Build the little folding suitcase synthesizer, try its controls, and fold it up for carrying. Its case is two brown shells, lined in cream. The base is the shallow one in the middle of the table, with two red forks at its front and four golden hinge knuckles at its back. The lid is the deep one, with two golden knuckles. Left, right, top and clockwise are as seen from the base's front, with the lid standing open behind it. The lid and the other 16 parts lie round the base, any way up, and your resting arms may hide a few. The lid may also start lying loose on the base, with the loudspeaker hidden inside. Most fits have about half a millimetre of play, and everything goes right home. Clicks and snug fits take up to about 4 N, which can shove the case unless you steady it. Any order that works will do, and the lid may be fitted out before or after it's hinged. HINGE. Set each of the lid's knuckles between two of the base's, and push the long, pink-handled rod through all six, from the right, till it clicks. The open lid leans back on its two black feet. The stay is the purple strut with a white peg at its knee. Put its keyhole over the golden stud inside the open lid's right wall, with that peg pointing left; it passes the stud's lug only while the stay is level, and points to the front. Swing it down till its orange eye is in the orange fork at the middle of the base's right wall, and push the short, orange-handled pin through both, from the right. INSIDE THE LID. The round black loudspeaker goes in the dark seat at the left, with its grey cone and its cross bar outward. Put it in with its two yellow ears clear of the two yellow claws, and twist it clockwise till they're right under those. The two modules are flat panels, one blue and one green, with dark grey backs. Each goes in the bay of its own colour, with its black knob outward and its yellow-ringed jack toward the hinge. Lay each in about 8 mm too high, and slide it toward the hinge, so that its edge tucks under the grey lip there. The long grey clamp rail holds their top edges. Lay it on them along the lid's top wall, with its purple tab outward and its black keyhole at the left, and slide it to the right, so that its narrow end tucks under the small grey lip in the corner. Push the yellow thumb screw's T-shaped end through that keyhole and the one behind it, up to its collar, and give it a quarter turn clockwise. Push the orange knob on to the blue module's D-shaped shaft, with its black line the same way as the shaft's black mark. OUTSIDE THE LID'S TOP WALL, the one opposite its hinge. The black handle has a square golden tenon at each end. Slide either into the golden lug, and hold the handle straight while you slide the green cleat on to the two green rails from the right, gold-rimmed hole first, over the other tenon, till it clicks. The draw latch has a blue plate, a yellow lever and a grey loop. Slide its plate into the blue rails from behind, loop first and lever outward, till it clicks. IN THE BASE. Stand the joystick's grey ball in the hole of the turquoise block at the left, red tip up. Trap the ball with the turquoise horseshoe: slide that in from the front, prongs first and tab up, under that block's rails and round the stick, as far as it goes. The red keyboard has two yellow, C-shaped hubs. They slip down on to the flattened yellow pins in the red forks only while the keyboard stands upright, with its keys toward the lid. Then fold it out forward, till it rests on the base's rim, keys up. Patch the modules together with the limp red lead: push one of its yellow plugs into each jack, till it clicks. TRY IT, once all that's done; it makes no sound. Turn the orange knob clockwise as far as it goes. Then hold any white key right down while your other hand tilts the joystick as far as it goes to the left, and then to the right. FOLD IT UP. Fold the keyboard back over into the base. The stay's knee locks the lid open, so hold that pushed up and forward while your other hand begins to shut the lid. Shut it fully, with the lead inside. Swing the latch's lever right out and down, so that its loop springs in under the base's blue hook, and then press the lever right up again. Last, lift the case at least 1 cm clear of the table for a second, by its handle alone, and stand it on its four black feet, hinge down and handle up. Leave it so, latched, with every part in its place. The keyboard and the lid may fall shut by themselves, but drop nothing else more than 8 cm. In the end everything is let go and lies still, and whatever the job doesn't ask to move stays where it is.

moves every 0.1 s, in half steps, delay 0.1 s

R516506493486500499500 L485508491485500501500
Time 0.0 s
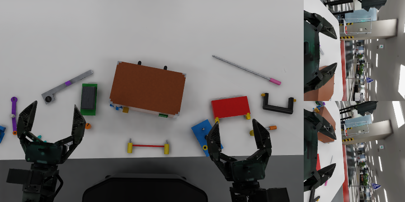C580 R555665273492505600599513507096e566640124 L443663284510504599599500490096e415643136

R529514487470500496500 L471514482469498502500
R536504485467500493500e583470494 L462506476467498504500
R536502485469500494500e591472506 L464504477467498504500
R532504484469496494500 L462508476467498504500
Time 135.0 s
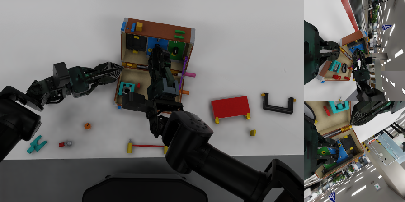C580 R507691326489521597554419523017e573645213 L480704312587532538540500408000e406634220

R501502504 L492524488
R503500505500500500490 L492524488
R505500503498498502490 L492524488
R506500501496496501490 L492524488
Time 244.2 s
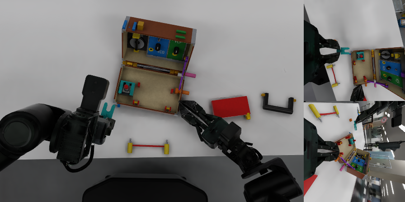C580 R525703285435533568572499569000e593648165 L469695270508597524596499474013e396629216

R498520498 L534504525502490502490
R498524498 L543506519502492500490
R499526496 L531506516502492500490
R500526492 L522502511e510486522
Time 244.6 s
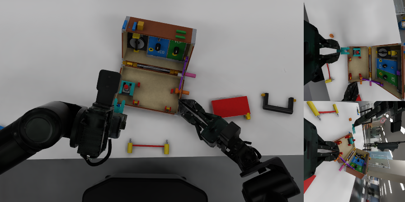C580 R525703287434531569572499569000e592648166 L476696273506597525598499480013e401629221

R502526490495500497500 L508508510e500476520
R502526490495500497500 L498512512
R502526490495500497500 L496516509
R502526490495500497500 L498514508
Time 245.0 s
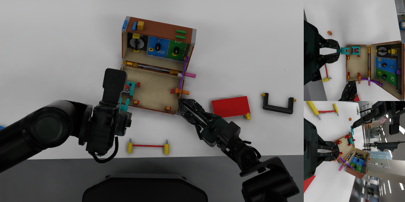C580 R524703287434531569572498569000e592649166 L479698275506597525598499481013e402627224

R502526490495500497500 L503512507e500488510
R502526490495500497500 L501514506e500484512
R502526490495500497500 L498512510
R502526490495500497500 L495508507
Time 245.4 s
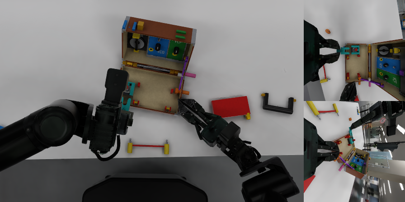C580 R524703287434531569572498569000e592649166 L479702276506597525598499481013e403626226

R502526490495500497500 L497500504
R502526490495500497500
R502526490493500496500 L499498504
R502526490493500496500 L499498504
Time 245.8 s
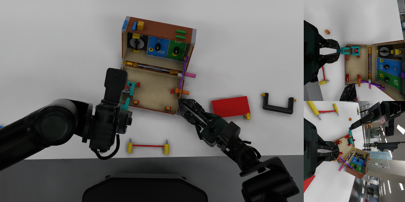C580 R524703287434531569572498569000e592649166 L479702276505597525598499481013e403626226

R502524490495500497500
R502524488495500497500
R502526488495500497500
R502526488495500497500
R502524488495500497500
R502524488495500497500 L501504504498500500490
R502526488495500497500 L502506509496500501490
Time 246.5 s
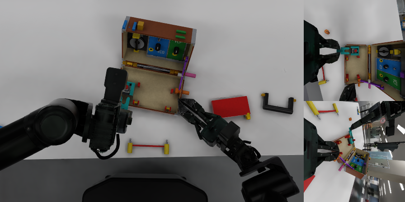C580 R524703287435531569572498569000e592649166 L479702277506597525598499481013e403625226

R502526488495500497500 L501504506
R502524488494500499500
R502524488494500499500
R502526488495500497500
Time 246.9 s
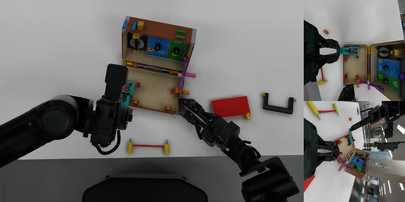C580 R524703287435531569572498569000e592649166 L479703278505597524598500481013e404625227

R502526490495500497500
R502524490495500497500
R502526488495500497500
R502526488495500497500
R502524490494500499500 L503500507
R502524490494500499500 L504500511
R502526488495500497500 L502500511
R502526488493500496500 L502500513
R502524490493500496500 L503500515
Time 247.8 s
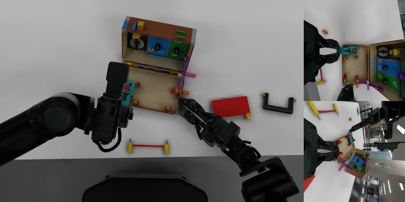C580 R524703287435531569572498569000e592649166 L479703280505597523598500481013e405624229

R502524488495500497500 L502500513e502484513
R502526488495500497500 L502500511e501482515
R502526488495500497500 L502500513
R502524488494500499500 L502500513
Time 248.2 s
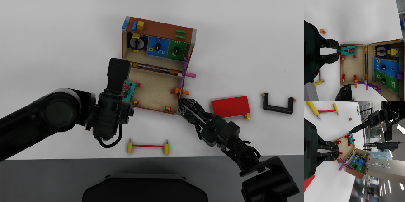C580 R524703287435531569572498569000e592649166 L480703282505597524598500481013e406623231

R502524488494500499500 L502500513
R502526488495500497500 L502500513
R502526488495500497500 L502500511
R502524488495500497500 L502500513
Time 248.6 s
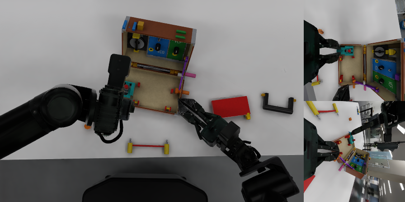C580 R524703287435531569572498569000e592649166 L480703284505597524598500481013e407622232

R502524488495500497500 L503500515
R502526488495500497500 L502500513e504486511
R502526488495500497500 L501500506e500488508
R502524488494500499500
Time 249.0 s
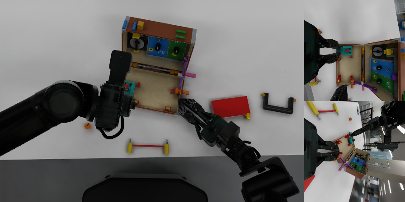C580 R524703287435531569572498569000e592649166 L481703286505597524598500481013e409621233

R502524488494500499500
R502526488495500497500
R502526490495500497500
R502524490495500497500
R502526488495500497500
R502526488495500497500
R502524490494500499500
R502524490494500499500 L500500502
R502526488493500496500
R502526488493500496500
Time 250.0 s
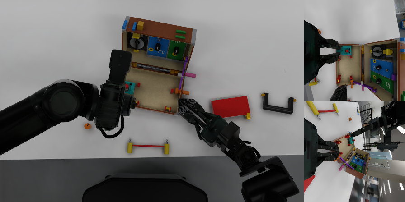C580 R524703287435531569572498569000e592649166 L481703286505597524598499481013e409620234

R502524488495500497500
R502524488495500497500 L502500509
R502526488495500497500 L502500511
R502526488495500497500 L500500508
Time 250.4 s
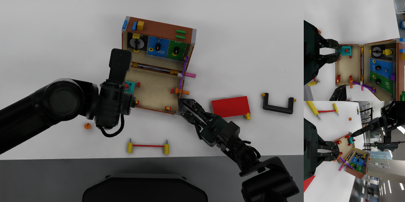C580 R524703287435531569572498569000e592649166 L481703287505597523598499481013e409620234

R502524488495500497500 L501500506
R502524488494500499500 L501500506
R502526488494500499500 L501500506
R502526488495500497500 L501500504
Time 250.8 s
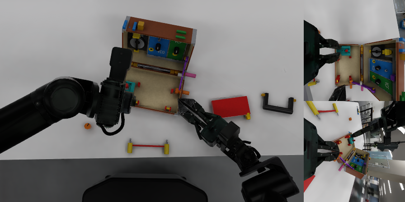C580 R524703287435531569572498569000e592649166 L481703288505597523598499481013e410620234

R502526488495500497500
R502524488495500497500
R502524488495500497500
R502526488495500497500
R502526488495500497500
R502524488493500496500
R502524488493500496500
R502524488494500499500
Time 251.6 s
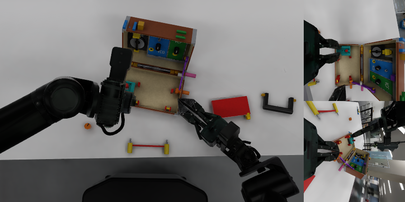C580 R524703287435532569572498569000e592649166 L481703288505597523598499481013e410620234

R502526488
R502526488495500497500 L500500500
R502526490495500497500
R502526490495500497500
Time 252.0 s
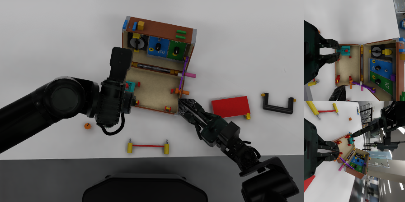C580 R524703287435531569572498569000e592649166 L481703288505597523598500481013e410620234

R502524488495500497500
R502526488495500497500
R502526490495500497500
R502524490493500496500
R502526488493500496500
R502524488495500497500
R502524488
R502526488494500499500
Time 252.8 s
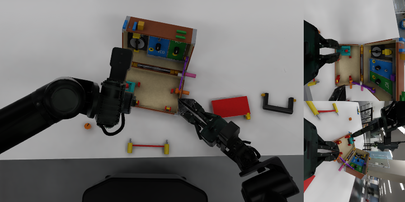C580 R524703287435531569572498569000e592649166 L481703288505597523598500481013e410620234

R502526488494500499500
R502526488495500497500
R502526488495500497500
R502524488495500497500
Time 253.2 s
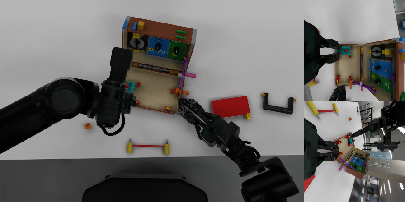C580 R524703287435531569572498569000e591649166 L481703288505597523598500481013e410620234

R502524488495500497500 L500500500500500500514
R502526488495500497500 L500500500500500500508
R502526488495500497500 L500500500500500500506
R502524488495500497500
R502524488494500499500
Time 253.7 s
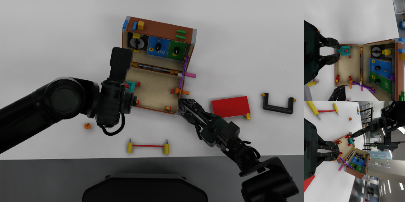C580 R524703287435531569572498569000e591649166 L481703288505597524598500481020e409620234

R502526488494500499500
R502526488495500497500 L498468491
R502526490493500496500 L495436483
R502524490493500496500 L474446485503492484500
